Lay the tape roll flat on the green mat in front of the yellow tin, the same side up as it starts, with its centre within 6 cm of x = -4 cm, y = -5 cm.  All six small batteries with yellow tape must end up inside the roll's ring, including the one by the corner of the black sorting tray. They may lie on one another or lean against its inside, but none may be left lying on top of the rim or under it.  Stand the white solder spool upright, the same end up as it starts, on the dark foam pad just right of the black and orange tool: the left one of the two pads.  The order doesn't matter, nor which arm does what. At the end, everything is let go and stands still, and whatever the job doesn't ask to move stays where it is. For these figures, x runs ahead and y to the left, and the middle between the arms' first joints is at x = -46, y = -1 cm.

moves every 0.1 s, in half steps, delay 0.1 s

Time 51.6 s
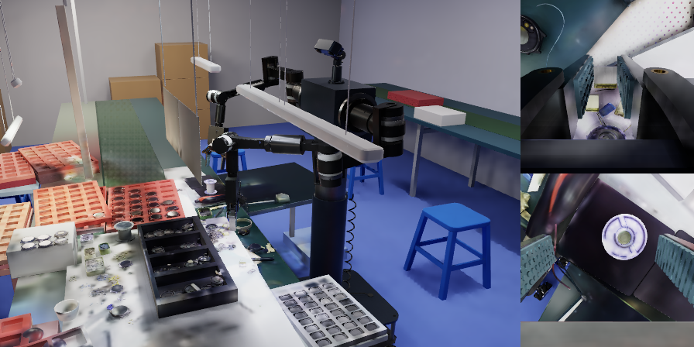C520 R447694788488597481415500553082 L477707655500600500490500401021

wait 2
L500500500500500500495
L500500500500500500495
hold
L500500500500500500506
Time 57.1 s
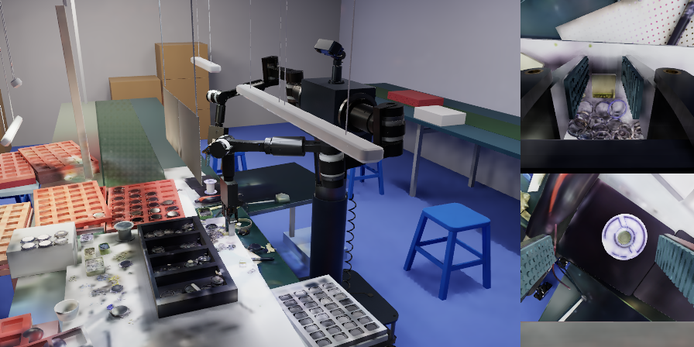C520 R447694788488597481415500553082 L474707644500600500536500407030

hold
L500500500500498500493
L502500501500500500494
L500500500500500500495
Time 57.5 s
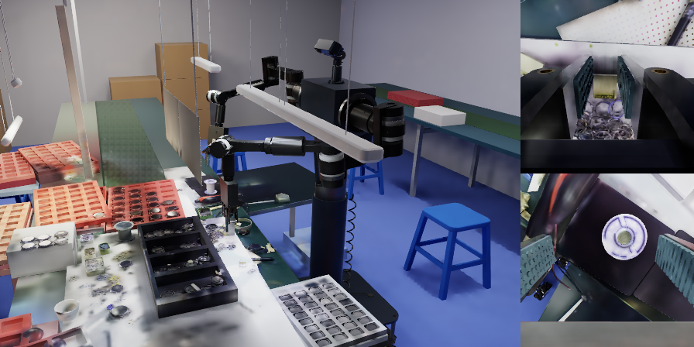C520 R447694788488597481415500553082 L474707644500600500536500407022

L500500500500500500495
L500500500500500500505
hold
L502480507
L502460513
L507472558501500503500
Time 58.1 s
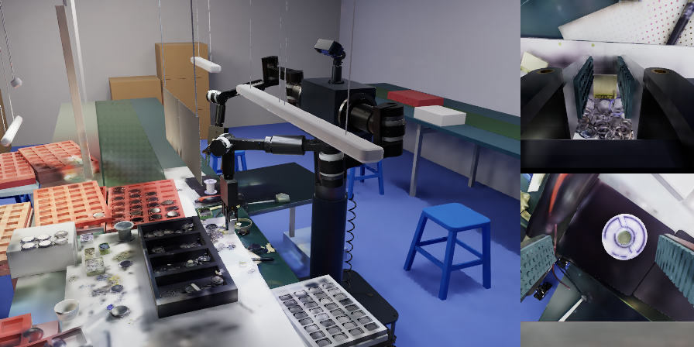C520 R447694788488597481415500553082 L474704645500600500536500407021

L514494598
L519504617501500503500
L519506619502500505500
L519508619
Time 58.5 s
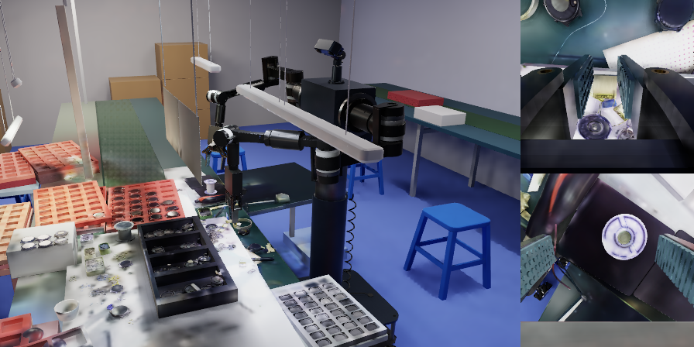C520 R447694788488598481415500553082 L477702664498600501538502407021

L519506619503500503500
L518512617
L517518612501500504500
L516546593
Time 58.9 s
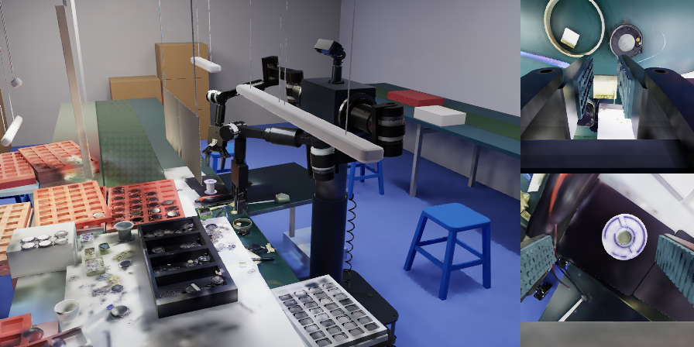C520 R447694788488598481415500553082 L481704689495600503538504408021

L513570571
L508578543
L506576525
L503552510
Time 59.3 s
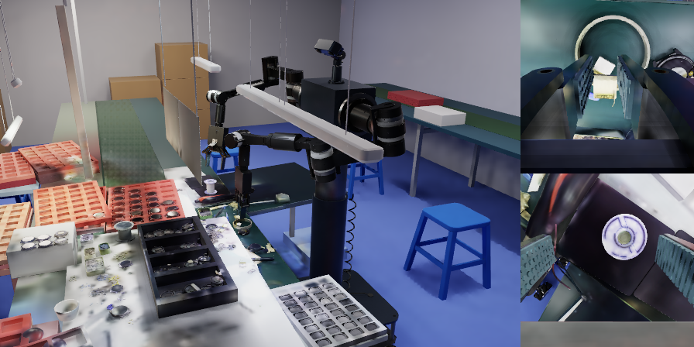C520 R447694788488598481415500553082 L483718702494600503538505408021

L502528505
L500512500502500501514
L500504500502500501507
L499500497500500500505
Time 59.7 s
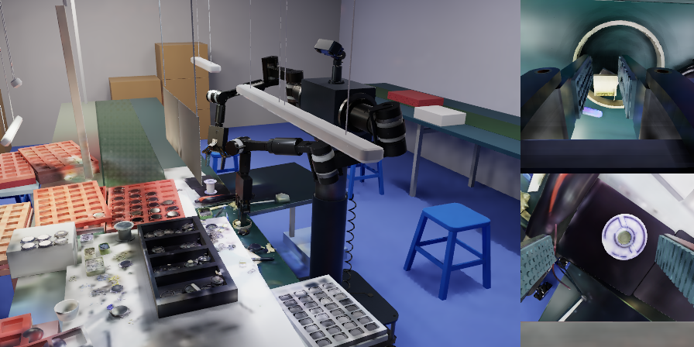C520 R447694788488598481415500553082 L483724703494600503538505407023

L500500500
hold
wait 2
L500476500
L500452500
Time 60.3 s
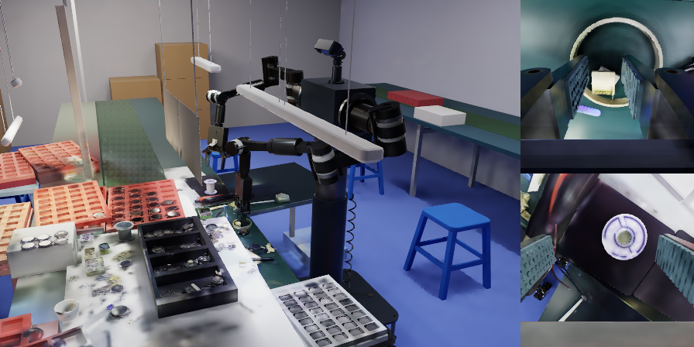C520 R447694788488598481415500553082 L483723703494600503538505408030

L497432486497524501500
L494422468496546501500
L491444454496558501500
L490468450496566501500
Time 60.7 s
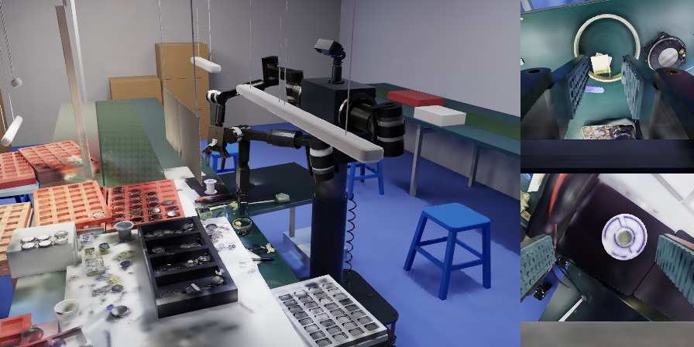C520 R447694788488598481415500553082 L482710699494600503514503401030

L491478448496568499505
L490478450496568499505
L490478450496568499506
L490478450496568499500
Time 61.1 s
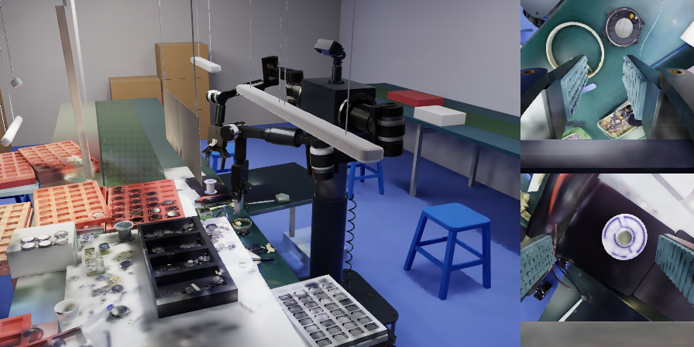C520 R447694788488598481415500553082 L480705688496600502461500408032

L491478448496568499505
L493478449498568499500
L490478450498566499505
L490478450498568499500
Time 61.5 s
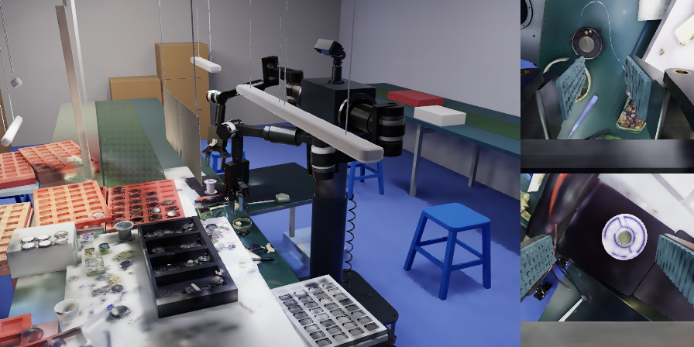C520 R447694788488598481415500553082 L479700678497600501419499441036

L492478450498568499505
L491478448498566499500
L489482449498568499505
L485484452498568499500
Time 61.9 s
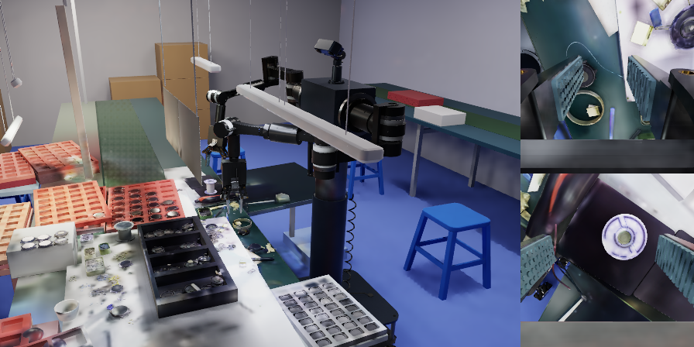C520 R447694788488598481415500553082 L477696667499600501400499492040

L473508473498538499500
L463530495498508499500
L480522508
L495506507
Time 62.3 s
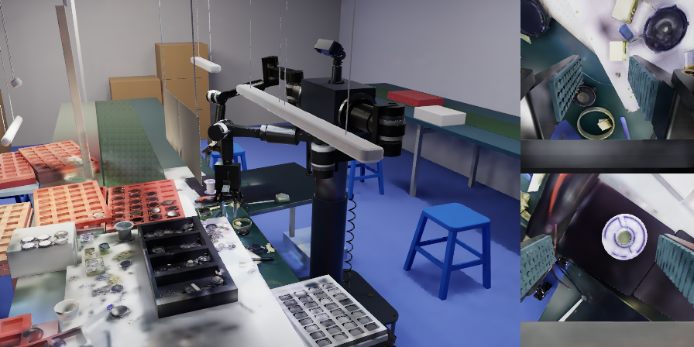C520 R447694788488598481415500553082 L472698662499600500401499515042

hold
hold
hold
hold
L492520499500498500490
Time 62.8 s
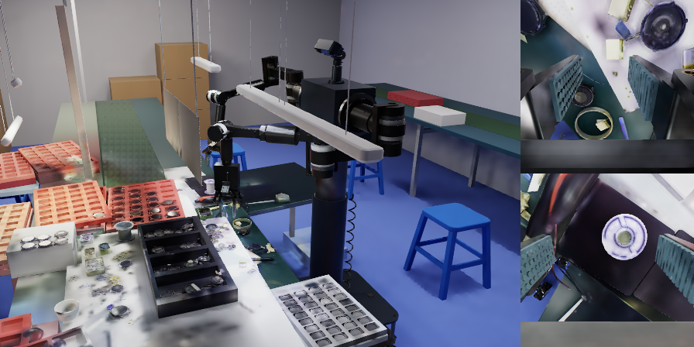C520 R447694788488598481415500553082 L471698663499600500401499515042

L483538500500498500490
L489542502501498498491
L494538504
L497520503
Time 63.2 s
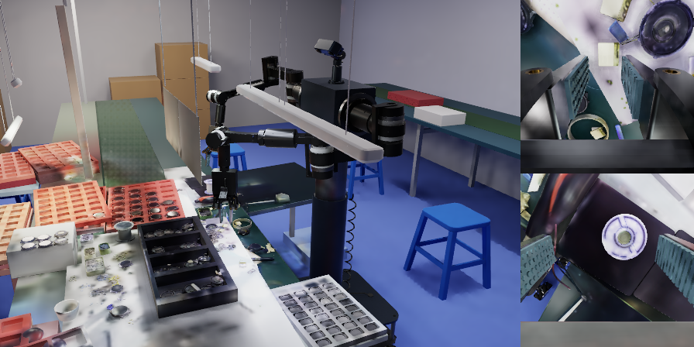C520 R447694788488598481415500553082 L469705663500600500401500514029

L499504502
L500500500500500500493
L502500501500500500493
L500500500499500502490
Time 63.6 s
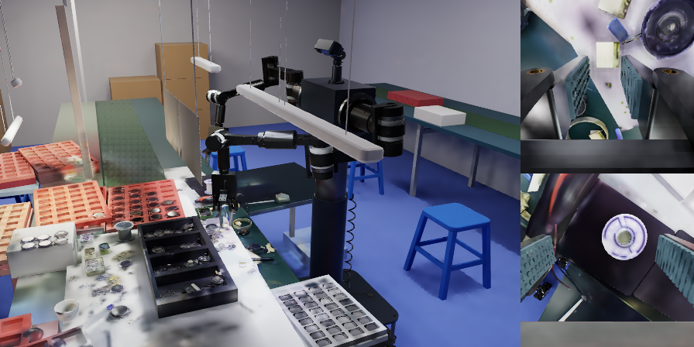C520 R447694788488598481415500553082 L469707663501600500401501514025

hold
L501500498500500500493
L500500500500500500495
L500500500500500500495
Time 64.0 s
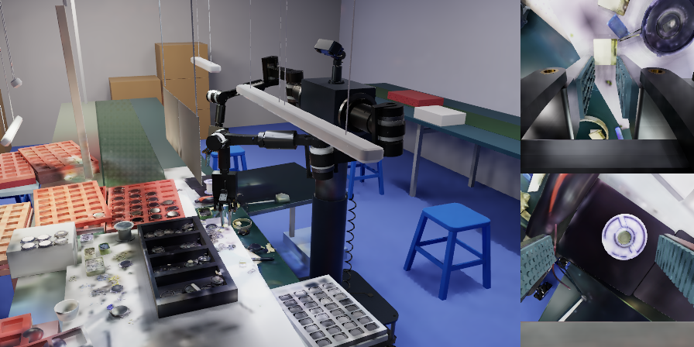C520 R447694788488598481415500553082 L469707663500600500401500514019

L500500500500500500495
L500500500500500500506
hold
L502480505500496500500
L505458510500492500500
L513472530502476501500
L521494548501458503500
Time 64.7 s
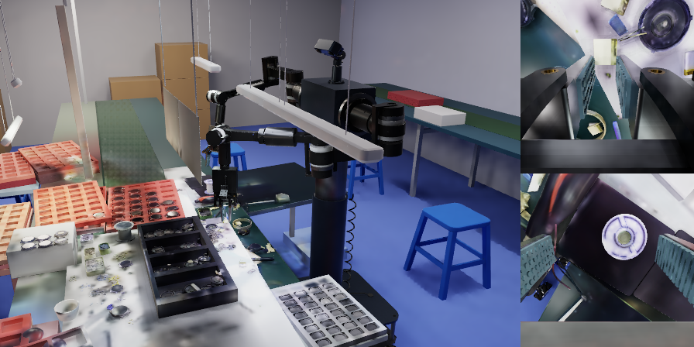C520 R447694788488598481415500553082 L469702665499600500400499507019

L525504556502454501500
L526506558502456501500
L526506558502456501500
L526504558502456501500
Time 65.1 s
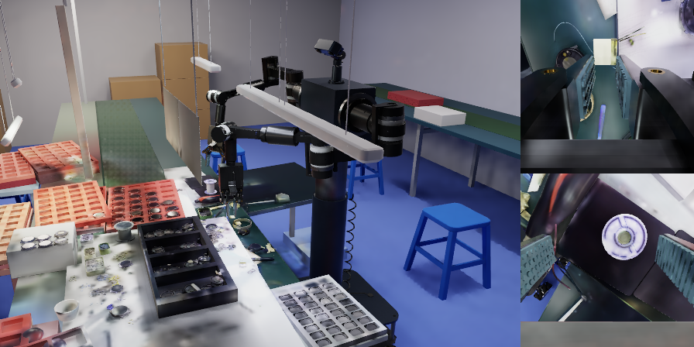C520 R447694788488598481415500553082 L474702676499600501404499471019

L526504558502454501500
L525504560502454501500
L526506558502454501500
L526508558502456501500
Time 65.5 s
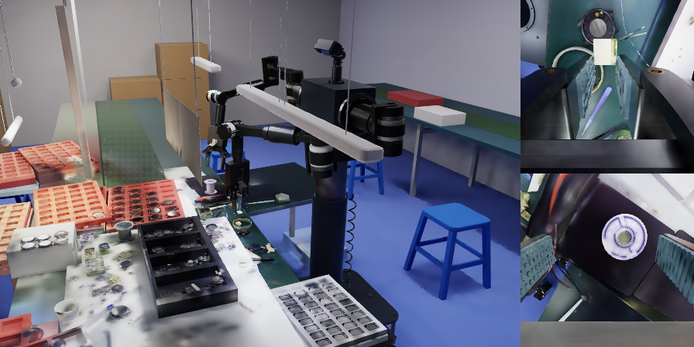C520 R447694788488598481415500553082 L480703688498600502421499439019

L525540556502464501500
L523568553500472500500
L518580538500486500500
L512580526
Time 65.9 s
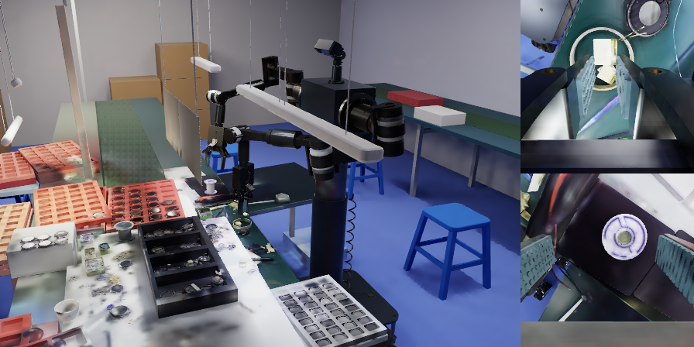C520 R447694788488598481415500553082 L485713699497600501438499421019

L507556511
L504532501
L500512500500500500514
L500504500500500500508
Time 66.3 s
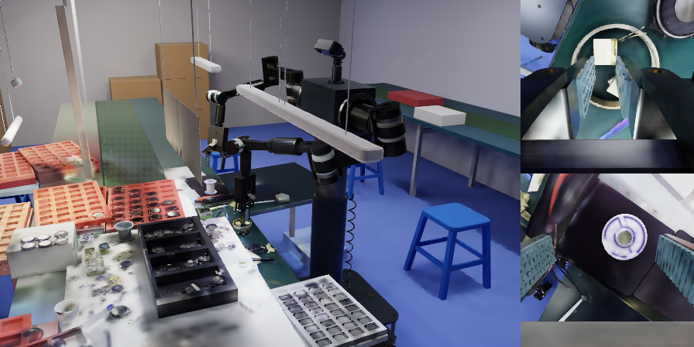C520 R447694788488598481415500553082 L486723701497600502439499421020

L500500500500500500505
hold
hold
hold
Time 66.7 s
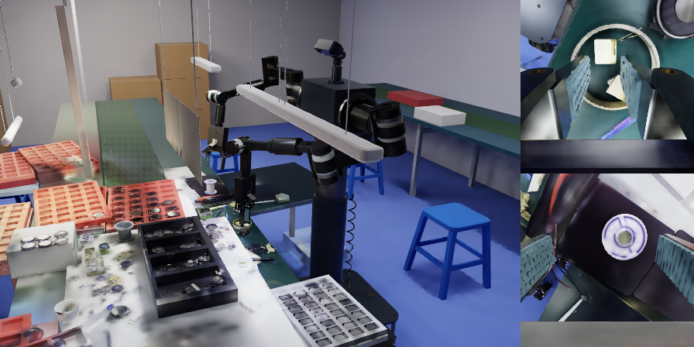C520 R447694788488598481415500553082 L486724701497600501439499421027

L498472499
L499446497
L492428469494474504500
L485420441488450509500
L479440422486440514505
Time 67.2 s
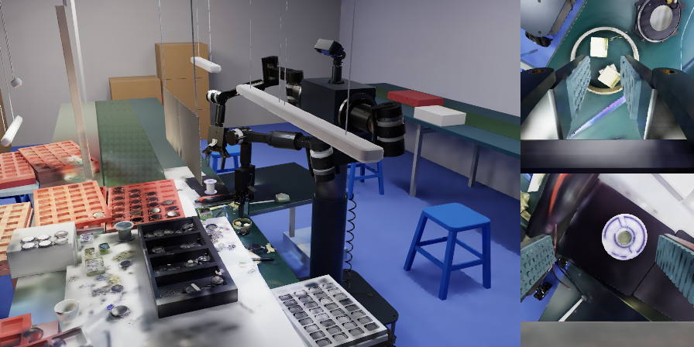C520 R447694788488598481415500553082 L485712698494600498451496413027

L478462413485432518505
L477470411486430522508
L476470413487430525506
L477470411491432526508
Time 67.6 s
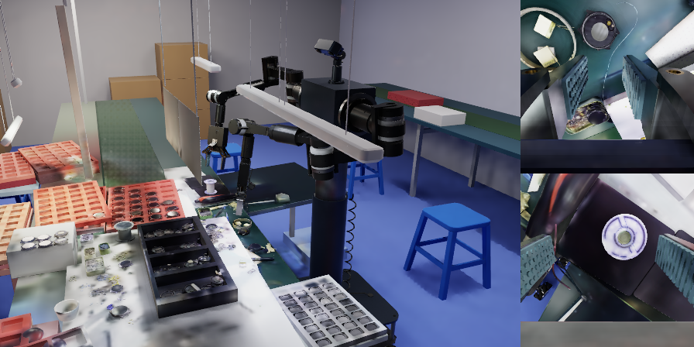C520 R447694788488598481415500553082 L481704683486598485496484401031

L477470411492434529506
L477470409492434533508
L479470412494434534505
L477472411495436537507
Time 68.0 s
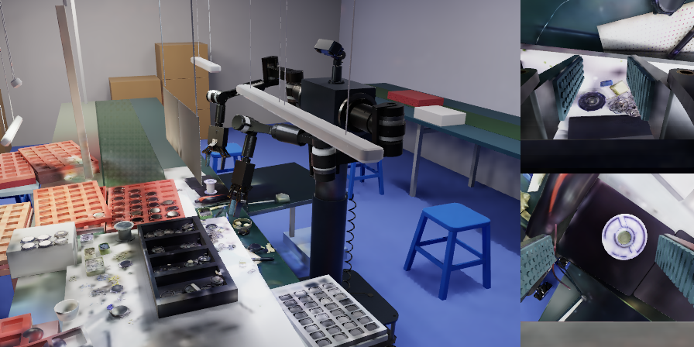C520 R447694788488598481415500553082 L476697662476592468555486418040

L474472412497438539505
L466502447498464525500
L457530483499488508500
L476524502
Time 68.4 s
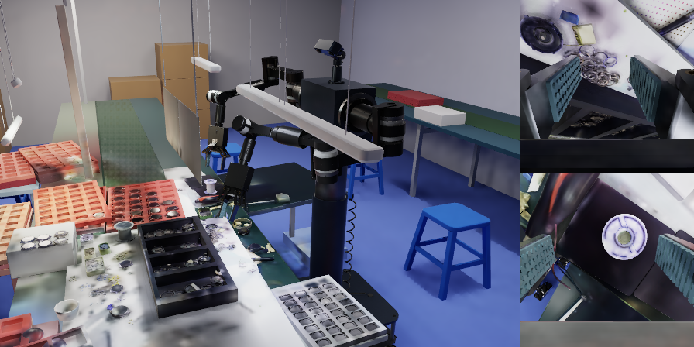C520 R447694788488598481415500553082 L470694647471585456582499443044

L495506502
hold
hold
hold
L494514500500502500490
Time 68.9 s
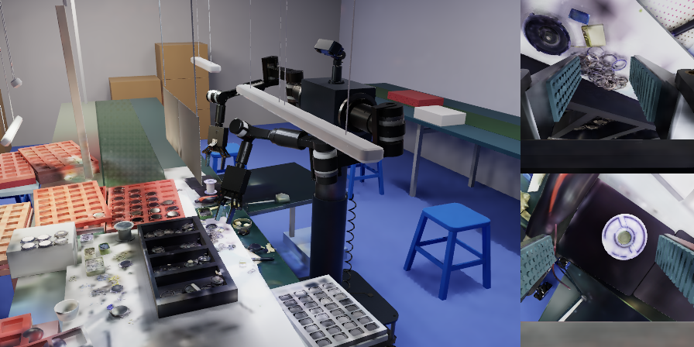C520 R447694788488598481415500553082 L467697647470585456583500444044

L487526500500506500490
L487530502500506500488
L489532502
L495520502
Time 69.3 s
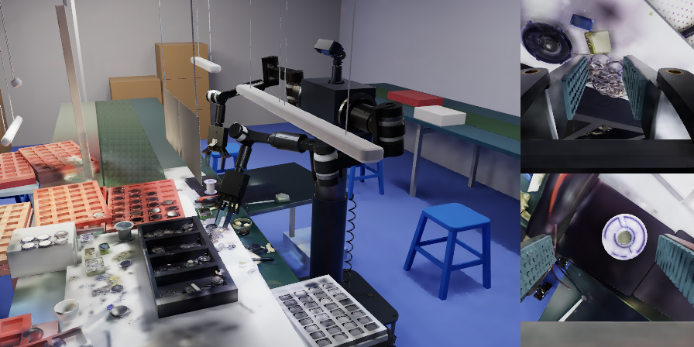C520 R447694788488598481415500553082 L465702647469585457581500441031

L499506502
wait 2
L498500499
L498502499
L497504501
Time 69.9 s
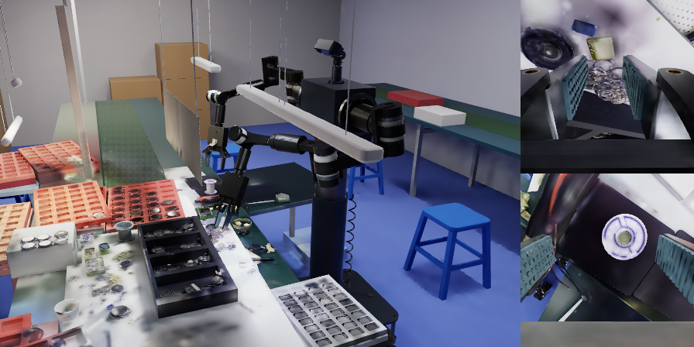C520 R447694788488598481415500553082 L464704647469585457581500441031

L498506499
L500506500
hold
hold
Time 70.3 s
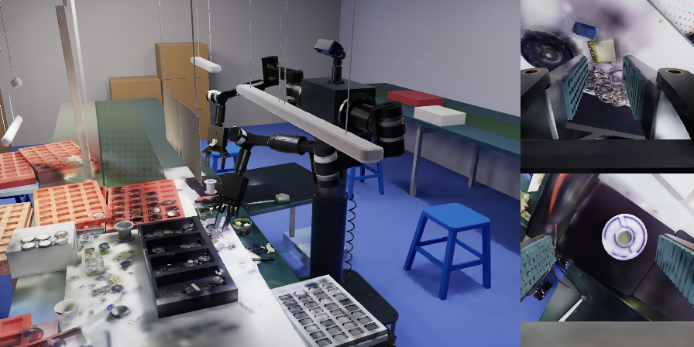C520 R447694788488598481415500553082 L464704648469585457581500441031

L500504500
hold
L500504500
L498504499
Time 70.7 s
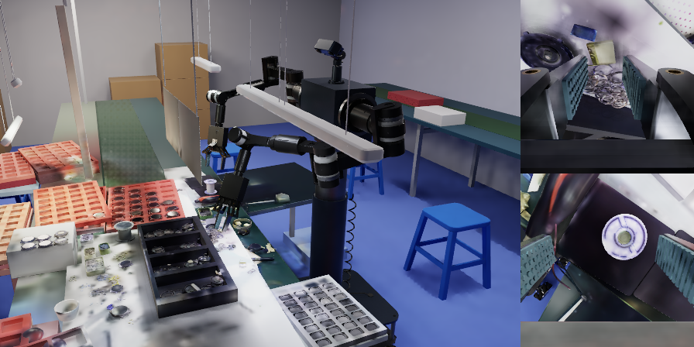C520 R447694788488598481415500553082 L464705648469585457581499441031

hold
L500502500
L500504500
hold
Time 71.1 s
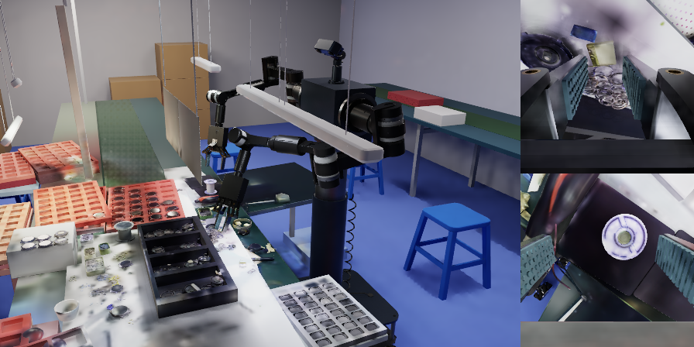C520 R447694788488598481415500553082 L464706647469585457581500441031

L500504500
L500500500
L500500500
L500500500
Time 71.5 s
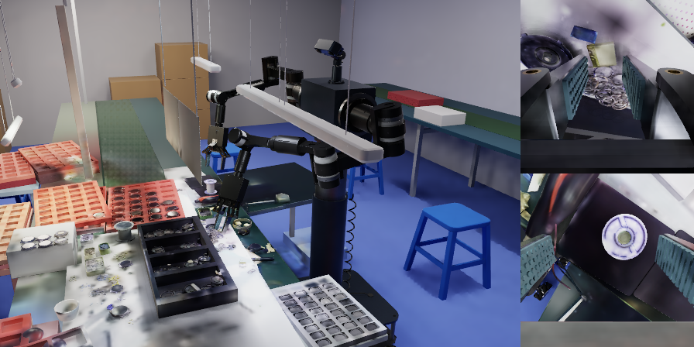C520 R447694788488598481415500553082 L464706647469585457581499441031

L502498501
L503496499
hold
L498500499500500500493
L497500501500500500493
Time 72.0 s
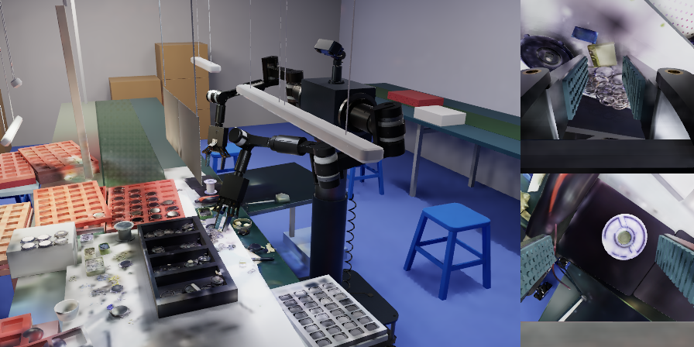C520 R447694788488598481415500553082 L464705648469585457580500441030

L497500501499500502491
L495500502
L496500501500500500493
L500500500500500500494
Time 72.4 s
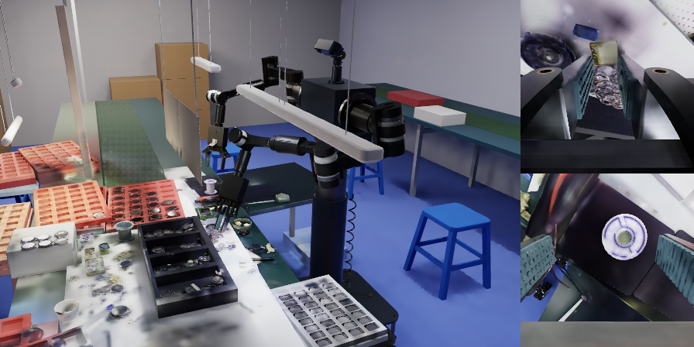C520 R447694788488598481415500553082 L464705648469585457581500441022

L500500500500500500495
L500500500500500500505
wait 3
L503478510501504498500
L507456517501508498500
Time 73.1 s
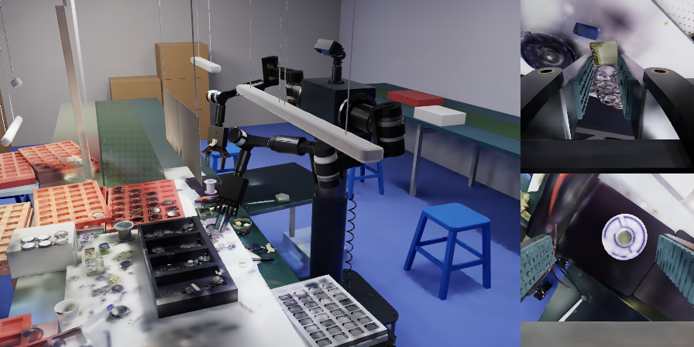C520 R447694788488598481415500553082 L463705648468585457581500441021

L520472550503524497500
L534498578504538495500
L540506591503544497500
L542506591503544497500
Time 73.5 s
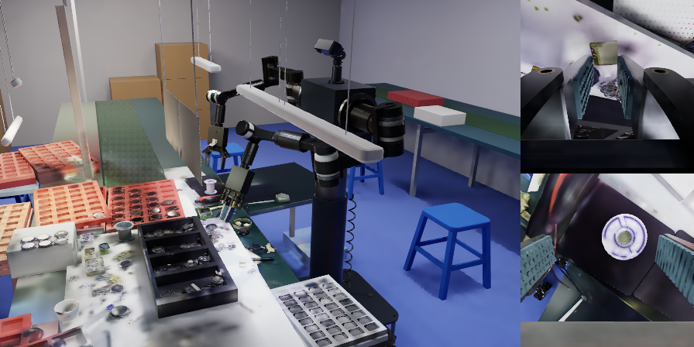C520 R447694788488598481415500553082 L469701661463586466566499425021

L540506591503544499500
L539506593501546503500
L539508593501546504500
L540510591501544504500
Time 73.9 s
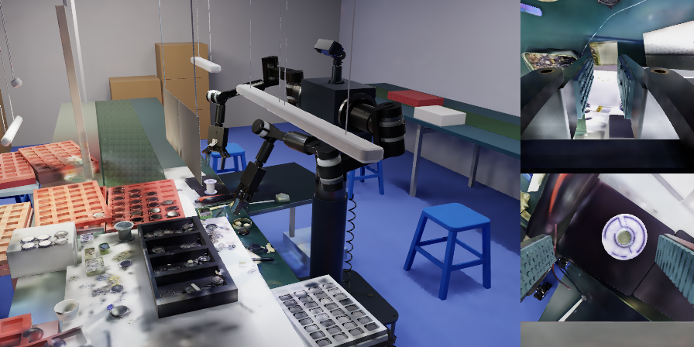C520 R447694788488598481415500553082 L477702681453587482537500407021

L537538581499536504500
L533566574498528506500
L523582549499514504500
L515588529
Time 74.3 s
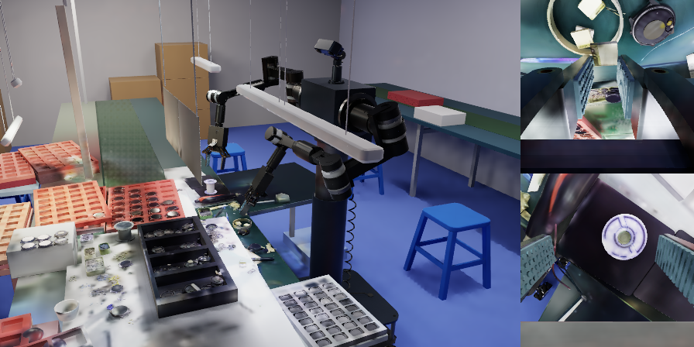C520 R447694788488598481415500553082 L484712696447585492514500401021

L507562511
L504534506
L501514503500500500514
L499504502501500498507
